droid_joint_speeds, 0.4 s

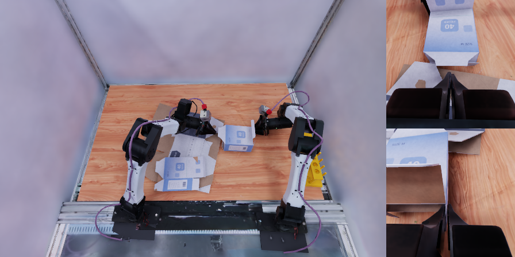R joints -8 143 108 -76 -72 -105, 433 -212 27, 1 96 -29, 99 -5 -13, 2. L joints -23 123 75 11 66 34, 391 -20 73, -5 -97 -24, -100 5 2, 0. Camera -146 34 953, 53 5 -85, 6 -100 -2

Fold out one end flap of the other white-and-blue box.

[0.00, -0.01, 0.01, -0.02, -0.01, -0.01, 1.00, -0.02, 0.03, -0.01, 0.03, -0.03, 0.00, 1.00]
